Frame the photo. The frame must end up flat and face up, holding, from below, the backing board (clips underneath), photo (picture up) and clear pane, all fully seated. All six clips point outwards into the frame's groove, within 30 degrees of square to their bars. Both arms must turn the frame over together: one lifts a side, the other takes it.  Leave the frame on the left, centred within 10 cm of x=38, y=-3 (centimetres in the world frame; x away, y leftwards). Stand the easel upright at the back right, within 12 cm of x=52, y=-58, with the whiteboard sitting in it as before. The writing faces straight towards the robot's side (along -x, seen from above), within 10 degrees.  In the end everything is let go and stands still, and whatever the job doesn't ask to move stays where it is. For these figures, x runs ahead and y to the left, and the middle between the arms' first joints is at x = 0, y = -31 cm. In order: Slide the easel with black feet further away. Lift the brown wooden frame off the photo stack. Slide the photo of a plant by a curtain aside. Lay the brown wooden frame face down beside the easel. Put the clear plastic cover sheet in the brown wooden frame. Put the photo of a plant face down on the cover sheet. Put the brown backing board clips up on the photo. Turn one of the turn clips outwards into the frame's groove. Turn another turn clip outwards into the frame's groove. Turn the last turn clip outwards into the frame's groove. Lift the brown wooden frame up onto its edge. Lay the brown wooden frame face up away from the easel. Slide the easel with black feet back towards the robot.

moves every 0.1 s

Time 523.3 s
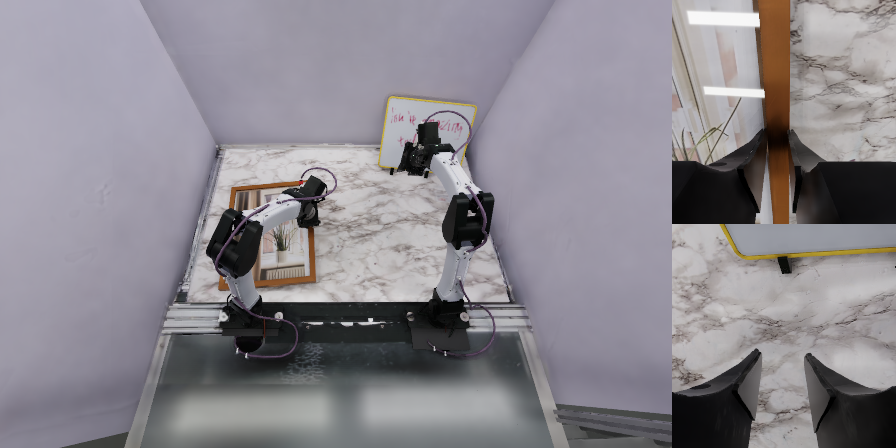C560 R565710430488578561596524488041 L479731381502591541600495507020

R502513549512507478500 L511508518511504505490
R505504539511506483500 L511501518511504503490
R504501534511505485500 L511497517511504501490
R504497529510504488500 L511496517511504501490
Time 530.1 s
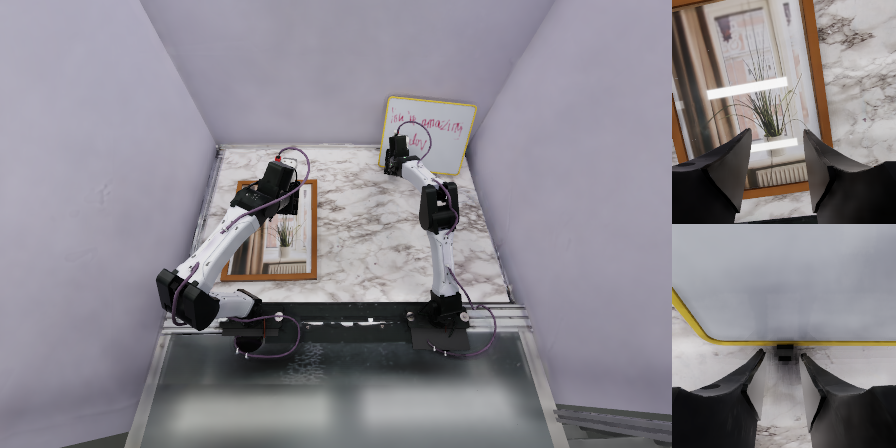C560 R561735451507570571599501488033 L463685375508572569599502486049

R500500500500500499468 L501503492495502498500
R500500500500500499468 L502507493494502498500
R500500500500500499480 L503508493494502498500
R500500500500500501488 L503507494494502498500
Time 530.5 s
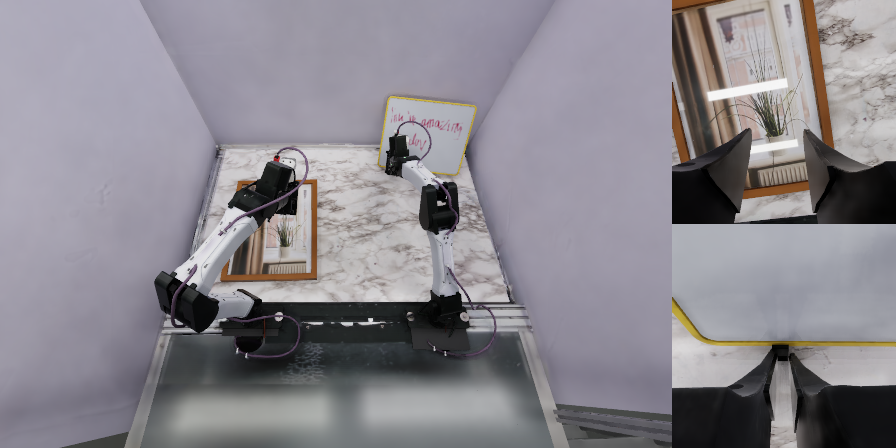C560 R562735452508570571599500488013 L463685374508572569599502486049

R500500500500500501488 L503507494494502498500
R500500500500500501488 L503507495495501498500
L503505497496501498500
L503503499
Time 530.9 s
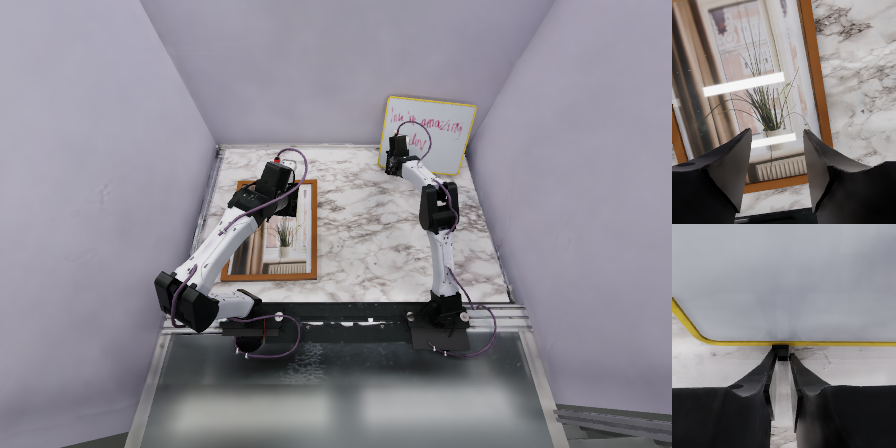C560 R562735452508570571599500488013 L463686372510574566599500484049

L502502500
L501501502
L501500502
L500499502
